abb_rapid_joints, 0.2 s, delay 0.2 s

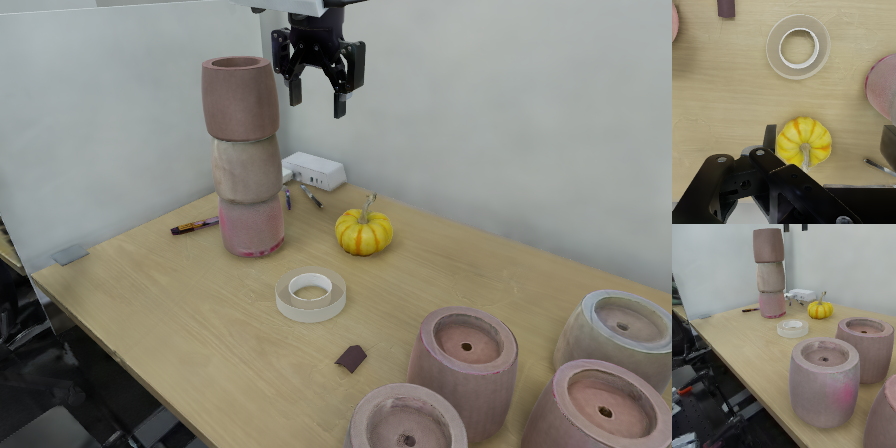R joints 0 0 2 -101 4 104 -1, 576 32 364, 4 5 -100, -3 100 5, 76. Camera 76 -368 556, 69 50 -52, 59 -81 0
MoveAbsJ [-0.5,-0.3,2.3,-100.8,3.5,104.3,-1.4], vmax, fine, tool0;
g_MoveTo 76.1;

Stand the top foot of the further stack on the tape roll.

MoveAbsJ [3.5,7.3,5.3,-87.0,-0.4,95.9,8.1], vmax, fine, tool0;
